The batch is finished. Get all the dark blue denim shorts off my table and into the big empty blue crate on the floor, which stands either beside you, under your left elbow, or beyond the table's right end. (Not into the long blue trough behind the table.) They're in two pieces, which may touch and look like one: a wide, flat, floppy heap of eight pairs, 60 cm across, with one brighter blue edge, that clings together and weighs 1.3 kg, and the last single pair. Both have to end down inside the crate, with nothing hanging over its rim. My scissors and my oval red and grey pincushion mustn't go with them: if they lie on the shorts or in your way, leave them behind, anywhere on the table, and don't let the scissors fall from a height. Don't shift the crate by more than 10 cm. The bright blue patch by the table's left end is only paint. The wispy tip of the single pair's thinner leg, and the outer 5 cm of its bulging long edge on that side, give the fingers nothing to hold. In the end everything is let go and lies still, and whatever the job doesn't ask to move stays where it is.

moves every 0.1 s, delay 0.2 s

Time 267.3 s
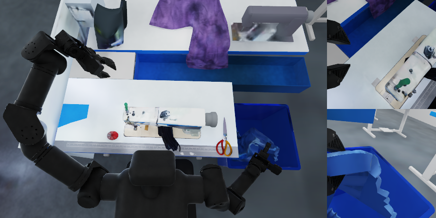C571 R683831297562555556480580443038e578752221 L436692368533593517430536439039e387650287

R495512498e506497499
R496509499498498500490
R498508498
R497507500
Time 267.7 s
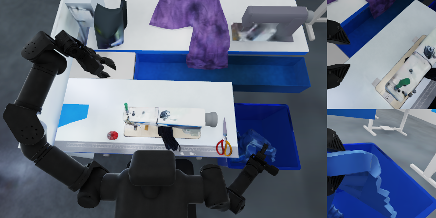C571 R681836296562556555479579443038e578752222 L436692368533593517430536439039e387650287

R496507501
R497507500498498499490
R497507499498498499490
R497506500498497499490
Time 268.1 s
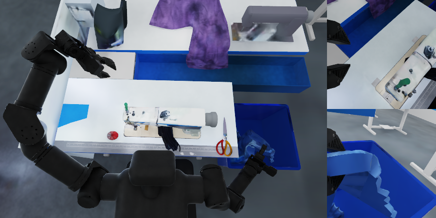C571 R680839295562556555479579443038e578752223 L436692368533593517430536439039e387650287

R497505500498497500490
R498504501
R499503501
R499503502
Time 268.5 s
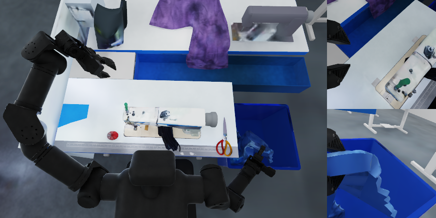C571 R679842293561557555479579442038e578753223 L436692368533593517430536439039e387650287

R498503501
R498503501
R498504500
R498505500
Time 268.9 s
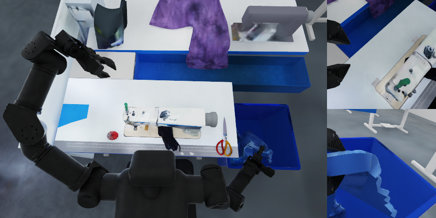C571 R678843293561557555479579443038e578753224 L436692368533593517430536439039e387650287

R498505500e507496498
R498505499e507496498
R497505498498497499490
R497506497498498500490
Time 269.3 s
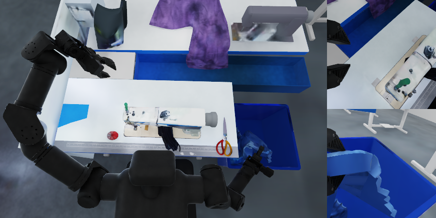C571 R678844294561556555479579443038e579752225 L436692368533593517430536439039e387650287

R497505498497498500490
R498504500498498500490
R498503500498498500490
R498502500497498500490
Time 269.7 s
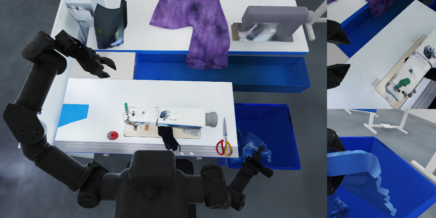C571 R677846293562556555479580443038e579752225 L436692368533593517430536439039e387650287

R498501500497498500490
R498501500498497499490
hold
R500501498
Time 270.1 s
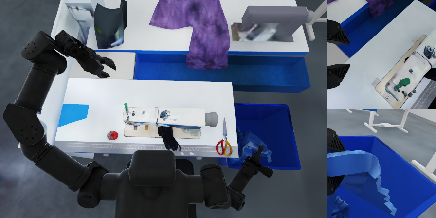C571 R677846293561556556480579442038e579752225 L436692368533593517430536439039e387650287

hold
hold
hold
hold
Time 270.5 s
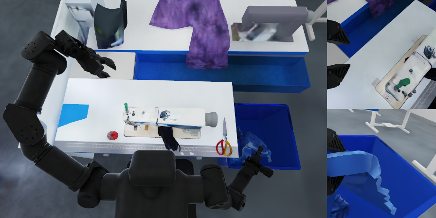C571 R677846293561557556480578441038e580752224 L436692368533593517430536439039e387650287

hold
R503499502493497498490
R505499504486493497490
R507498506483492496490
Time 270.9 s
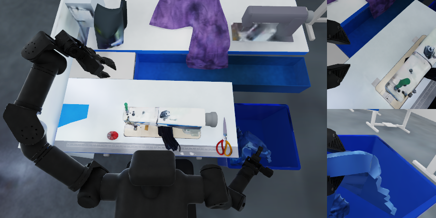C571 R677847293560558555481577439038e580752225 L436692368533593517430536439039e387650287

R506499504483492495490
R505500503483491495490
R503502502483492497490
R501504499489495498490
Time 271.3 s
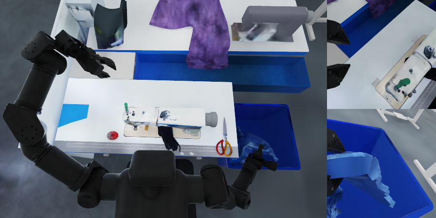C571 R680845295558566548493562422037e585750226 L436692368533593517430536439039e387650287

R500505498490496498490
R501505497487495498490
R503503498487495498490
R503503497488496498490
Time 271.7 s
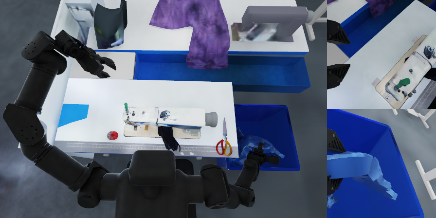C571 R681845297557572540504547412037e589747228 L436692368533593517430536439039e387650287

R503503498488496498490
R503503499488495497490
R502502498492497498490
R502502498492497499490
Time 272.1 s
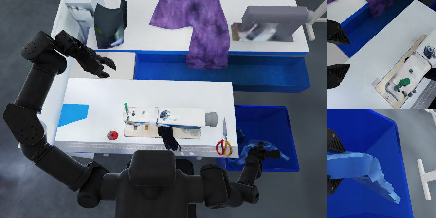C571 R683845298557575533512532406037e592745231 L436692368533593517430536439039e387650287

R503502498489496498490
R504501499488495497490
R502502498492497498490
R503502497491498498490
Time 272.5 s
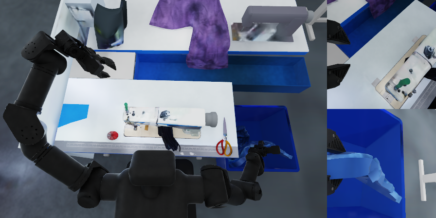C571 R683845298557577528518522404037e594744234 L436692368533593517430536439039e387650287

R504502497488497497490
R504501499488495497490
R503501498492497498490
R502501495496500499490
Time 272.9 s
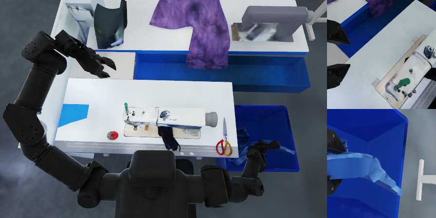C571 R684846299558579522524509403037e596743238 L436692368533593517430536439039e387650287

R501501494
R501501494
R501501495
R501501495
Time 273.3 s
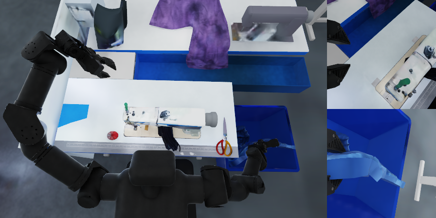C571 R685846300558579520526505404037e597742240 L436692368533593517430536439039e387650287

R501501496
R501501497
hold
hold
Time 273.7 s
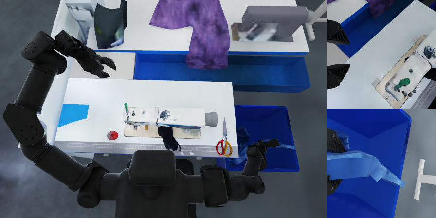C571 R685846299558579519526504403037e597742240 L436692368533593517430536439039e387650287

hold
hold
R500503500
R499506499
R498507500
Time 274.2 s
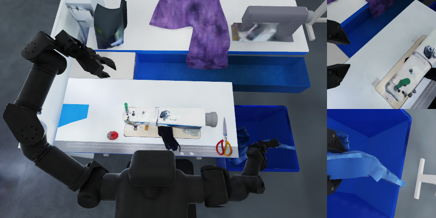C571 R685846298558579518525504403037e597742240 L436692368533593517430536439039e387650287

R498506500
R498506500
R499506500
R499505500
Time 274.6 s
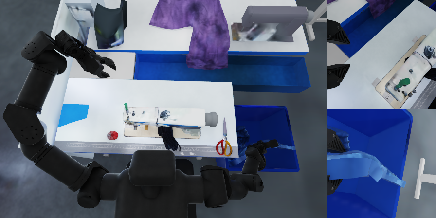C571 R685848298559579518525504403037e596743242 L436692368533593517430536439039e387650287

R498504500
R498504500
R498505500
R499506499
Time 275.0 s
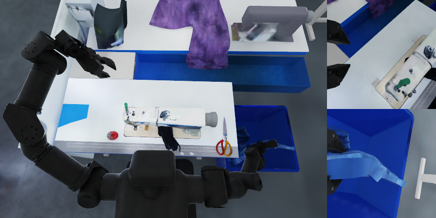C571 R685850298559579518525504403037e595743244 L436692368533593517430536439039e387650287

R499506499
R498505500
R498505500
R498506500
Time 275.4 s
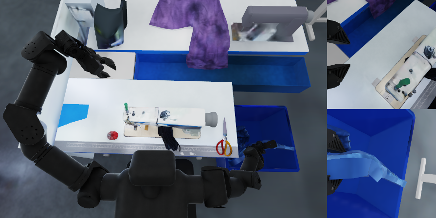C571 R684852297559579518525504403037e595743246 L436692368533593517430536439039e387650287

R498504500
R499502500500500500540
R499501500500500500540
R499501500500500501540
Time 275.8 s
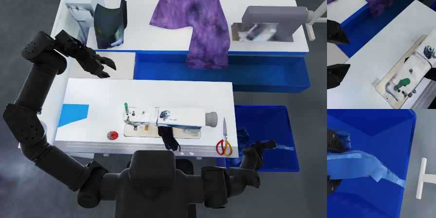C571 R684853297559579518525504403040e594744248 L436692368533593517430536439039e387650287

R497503499500500501540
R496504498500500501537
R495505498500500501526
R497503498499500501514
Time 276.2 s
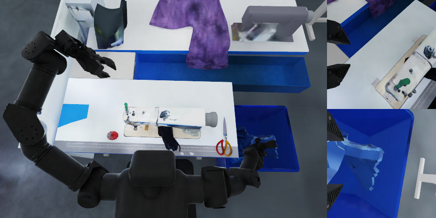C571 R685852298559578519525504403087e594743248 L436692368533593517430536439039e387650287

R498502499500500501505
hold
hold
hold
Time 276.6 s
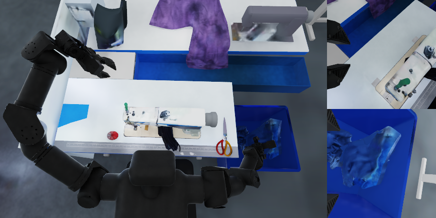C571 R684853298558579518525504403108e594744248 L436692368533593517430536439039e387650287

hold
hold
hold
hold
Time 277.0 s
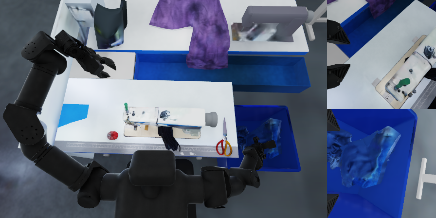C571 R684853297558579518525504403108e595743246 L436692368533593517430536439039e387650287

hold
R500493500
R500487499
R501473498499499500500
R501463496
R503453497499498500500
R501450495
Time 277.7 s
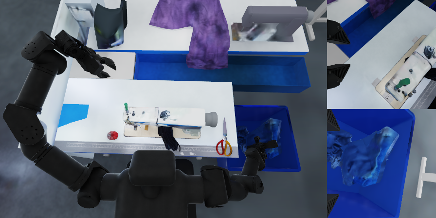C571 R684843297558580518525504403108e597741236 L436692368533593517430536439039e387650287

R502447496499498500500
R501448495499498501500
R502468497e503492485
R503489499e498501496
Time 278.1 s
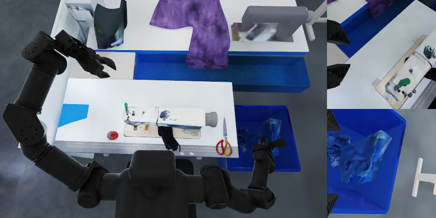C571 R683826296556581518526503403108e602735224 L436692368533593517430536439039e387650287

R499502499
hold
hold
hold
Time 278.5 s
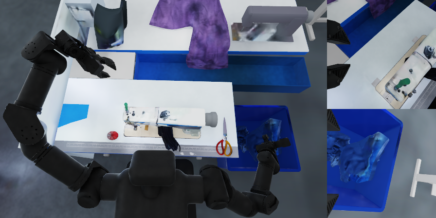C571 R684821295556581518527503404108e602733221 L436692368533593517430536439039e387650287

hold
hold
hold
hold
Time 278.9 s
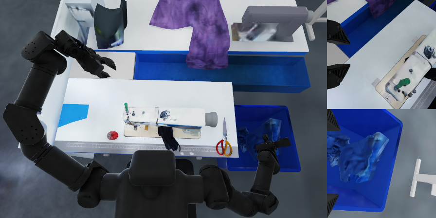C571 R684821295556581518527503404108e602734221 L436692368533593517430536439039e387650287

hold
hold
hold
hold
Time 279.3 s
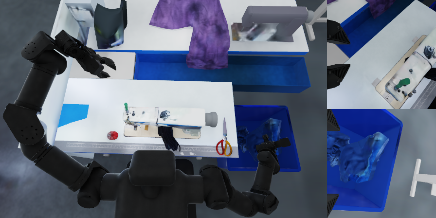C571 R684821295556581518527503404108e602734221 L436692368533593517430536439039e387650287

hold
hold
hold
hold
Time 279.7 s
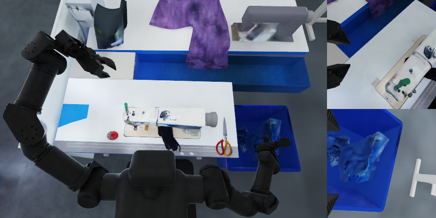C571 R684821295556581518527503404108e602734221 L436692368533593517430536439039e387650287

done
